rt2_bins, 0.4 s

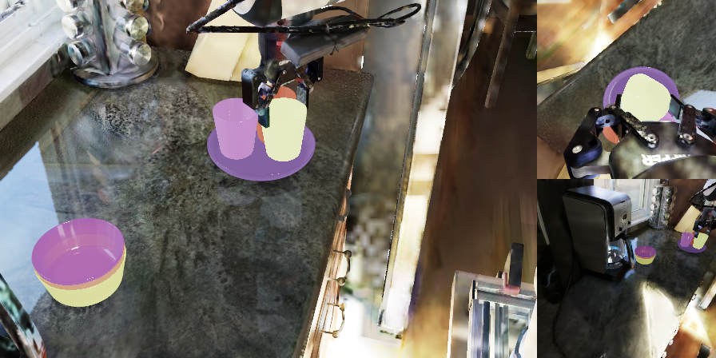R 414 -357 303, -1 -2 -100, 58 82 -2, 76. Camera 188 518 883, 22 -76 -62, -96 -28 0

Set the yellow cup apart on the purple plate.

0 128 128 116 128 128 128 152
